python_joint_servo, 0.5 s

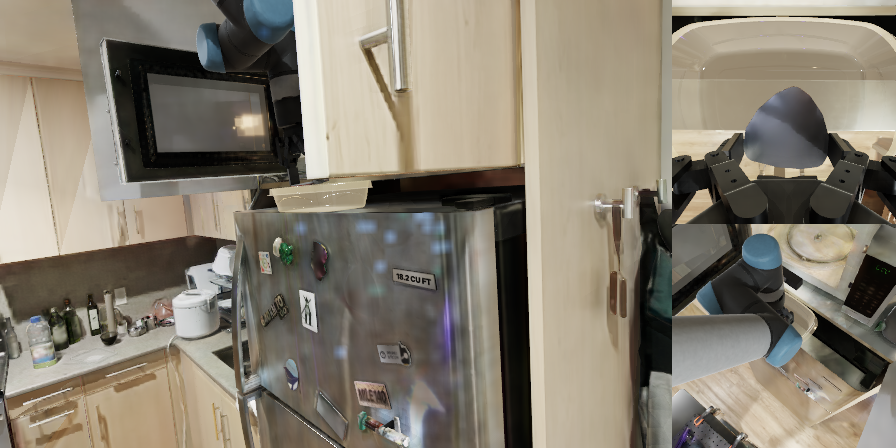R joints -186 -53 99 -141 -89 -6, 664 71 -10, 10 0 -100, 0 -100 0, 73. Camera 228 -558 -29, 62 78 -10, 77 -63 -8
arm.servo_j([-3.241, -0.930, 1.720, -2.462, -1.556, -0.100])
arm.gripper.move(0.073)

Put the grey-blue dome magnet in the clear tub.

arm.servo_j([-3.232, -0.826, 1.649, -2.410, -1.569, -0.090])
arm.gripper.move(0.085)
